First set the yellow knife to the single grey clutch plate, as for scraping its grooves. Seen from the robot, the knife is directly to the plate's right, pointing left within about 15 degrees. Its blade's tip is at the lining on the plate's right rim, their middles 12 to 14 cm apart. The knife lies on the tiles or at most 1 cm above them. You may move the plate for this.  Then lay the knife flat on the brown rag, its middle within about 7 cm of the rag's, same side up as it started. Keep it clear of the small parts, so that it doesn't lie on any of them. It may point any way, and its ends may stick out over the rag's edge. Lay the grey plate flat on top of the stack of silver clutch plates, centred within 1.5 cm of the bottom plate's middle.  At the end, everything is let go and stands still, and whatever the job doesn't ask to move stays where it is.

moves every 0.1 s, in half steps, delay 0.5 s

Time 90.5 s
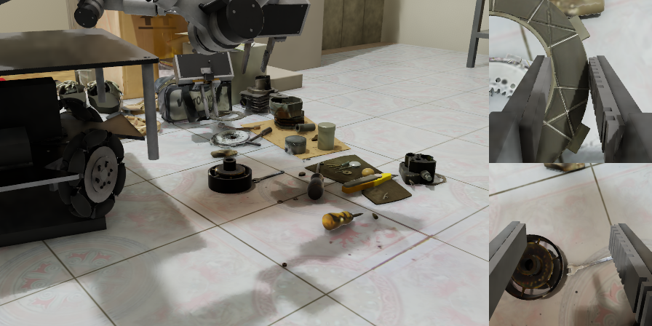C522 R504556534482587546594500535040e488524446 L477600593520582446407499464018e392526627

L500502506
L500502506
L501502508
L501502508
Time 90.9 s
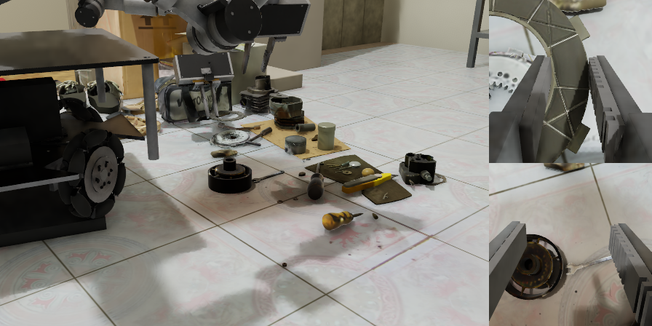C522 R504556534482587546594500535040e488524447 L477600594520582446407499464018e392526627

L500502506
hold
hold
hold
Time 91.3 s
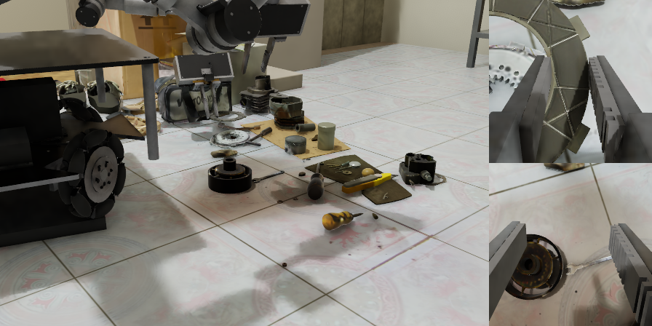C522 R504556534482587546594500535040e488524447 L477601595520582446407499464018e392525628

hold
L500504500
L502506499
L502508499
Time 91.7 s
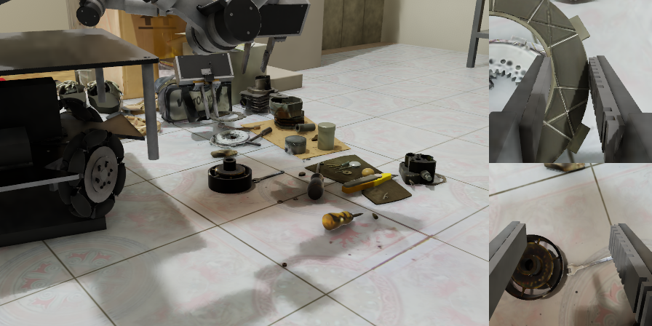C522 R504556534482587546594500535040e487524447 L477601596520582446407499464018e393525628

L502510499
L501510502
L501508502
L500508500
L500510500
L502510499
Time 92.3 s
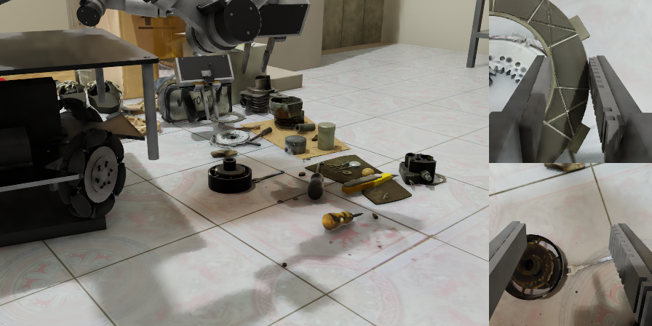C522 R504556534482587546594500535040e487524447 L477603597520582446407499464018e393525628

L502510499
L501508502
L501508502
L502510499
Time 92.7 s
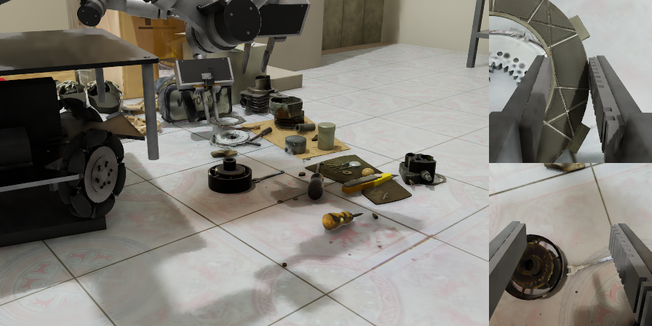C522 R504556534482587546594500535040e487524447 L477605597520582446407499464018e394525627

L502510499
L500508500
L501508502
L501510502
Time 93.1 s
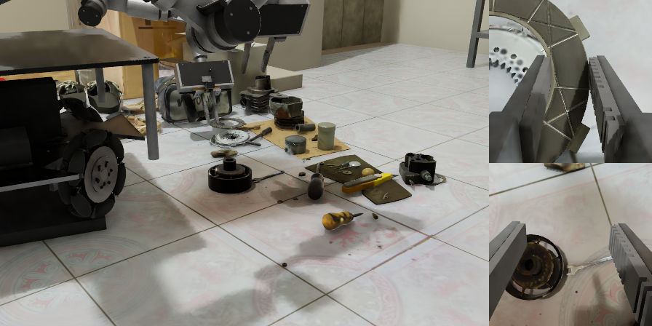C522 R504556534482587546594500535040e487524447 L477607597520582446407499464018e395525626

L502510499
L502510499
L500508500
L500508500
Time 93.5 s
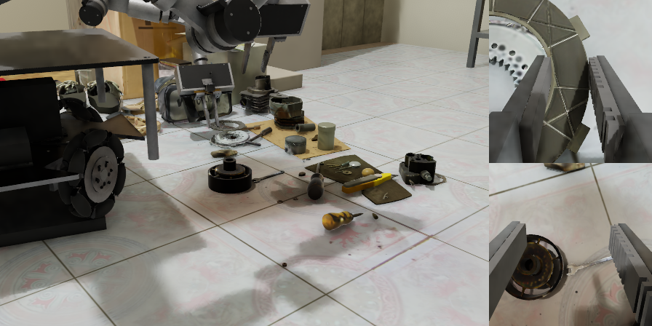C522 R504556534482587546594500535040e487524447 L477609597520582446407499464018e395525626

L500510500
L502508499
L503508501
L501508502
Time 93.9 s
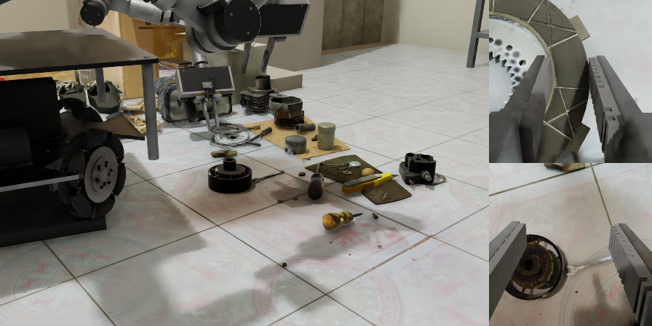C522 R504556534482587546594500535040e487524447 L478611597520582446407499464018e397525625

L500508500
L502508499
L502510499
L500508500
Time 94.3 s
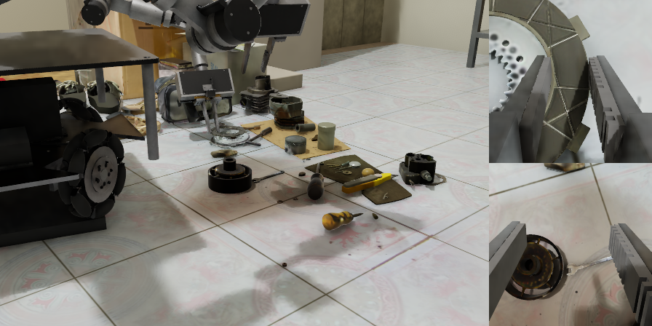C522 R504556534482587546594500535040e487524447 L478613597520582446407499464018e397525624

L500504500
L500506500
L500506500
L500500500
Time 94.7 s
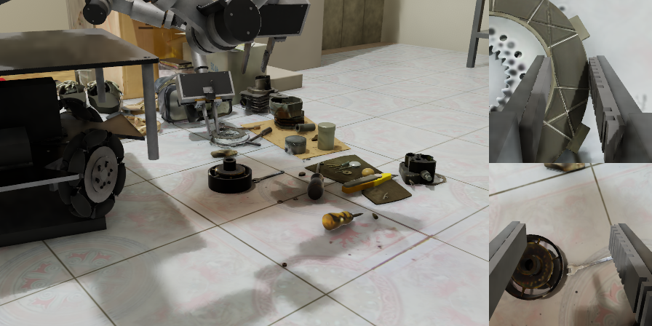C522 R504556534482587546594500535040e487524447 L478615597520582446407499464018e399524624

L500500500
hold
hold
L500500500500500500517
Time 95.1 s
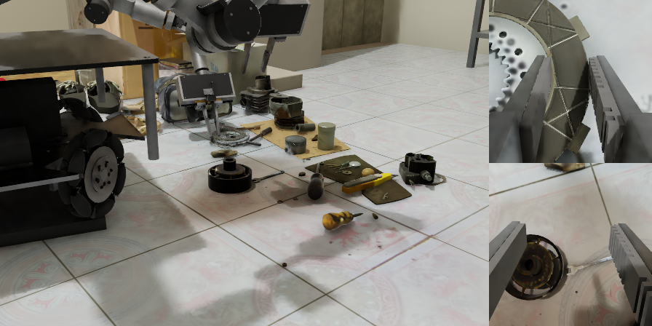C522 R504556534482587546594500535040e487524447 L478616597521582446407500464018e400524623

L500500500500500500517
L500500500500500500512
hold
hold
hold
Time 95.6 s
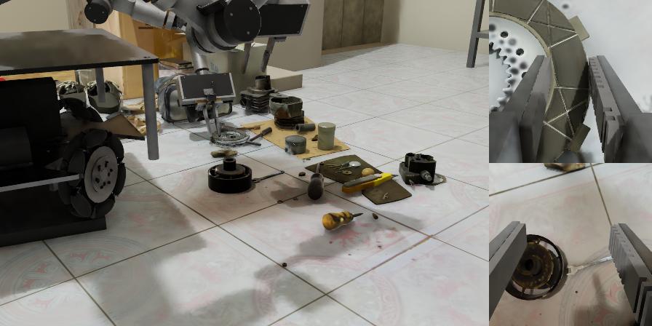C522 R504556534482587546594500535040e487524447 L478616597521582446407500464020e400524623

L499452503
L496404508
L490394519500502500536
L487396524500502500536
L491414522502500499525
L490438520502500499512
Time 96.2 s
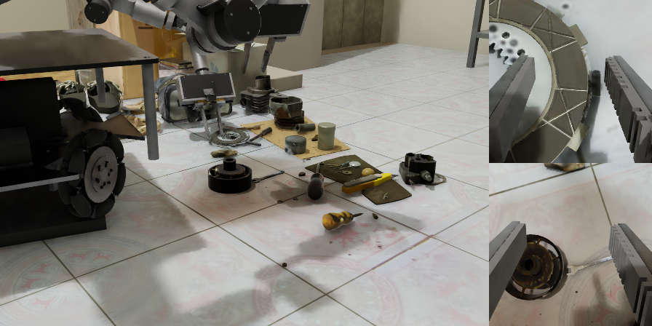C522 R504556534482587546594500535040e487524447 L478614597520582446407499464034e399524624

L494468513
L499494504
hold
hold
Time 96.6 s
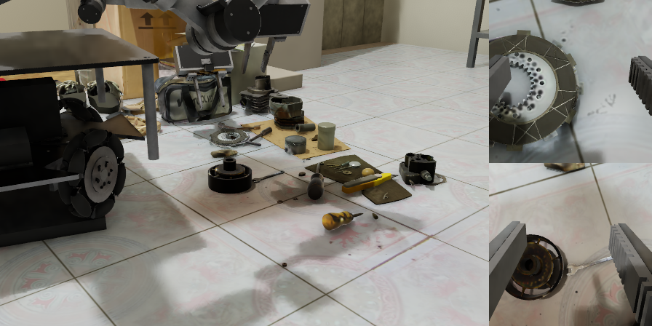C522 R504556534482587546594500535040e487524447 L477592601520582446407499464063e392523631

hold
hold
hold
hold
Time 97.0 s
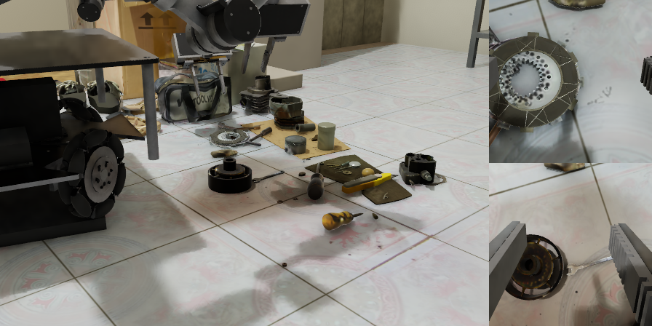C522 R504556534482587546594500535040e487524447 L476586603521582446407500464069e390521634

hold
hold
hold
hold
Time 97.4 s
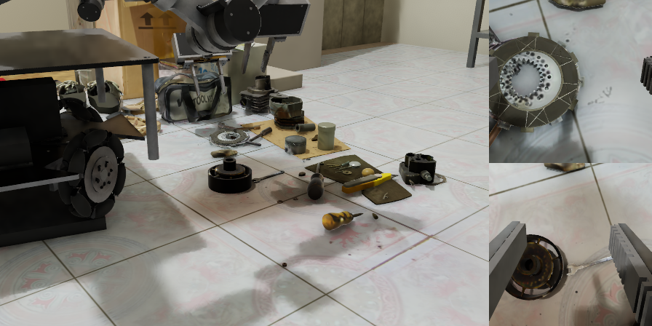C522 R504556534482587546594500535040e487524447 L476586603521582446407500464069e390521634

hold
hold
hold
hold
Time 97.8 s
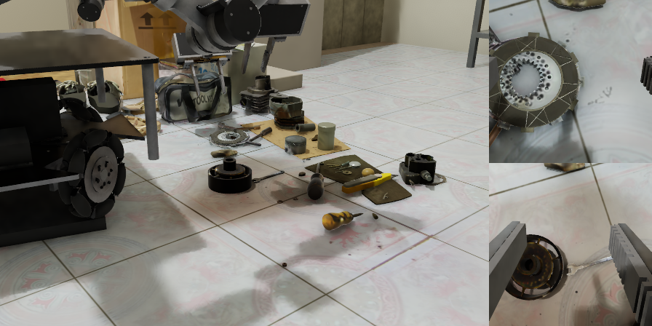C522 R504556534482587546594500535040e487524447 L476586603521582446407500464069e390521634

done
